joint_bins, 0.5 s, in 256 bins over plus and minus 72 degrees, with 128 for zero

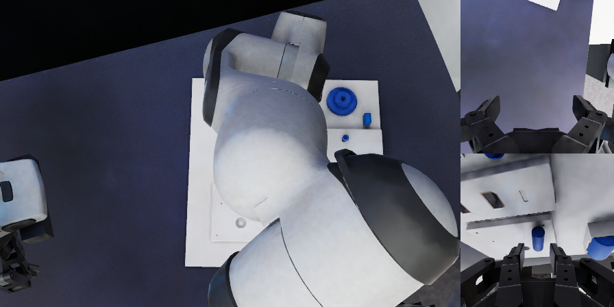R joints -118 -41 126 -127 55 94 -46, 346 -94 50, -62 37 -69, -51 -86 -1, 32. L joints 0 -40 1 -154 0 112 45, 325 256 304, -3 -1 -100, -100 -1 3, 85. Camera 166 19 990, 27 -8 -96, -28 -96 0

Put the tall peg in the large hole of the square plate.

128 128 128 128 128 128 128 96 128 128 128 128 128 128 128 255
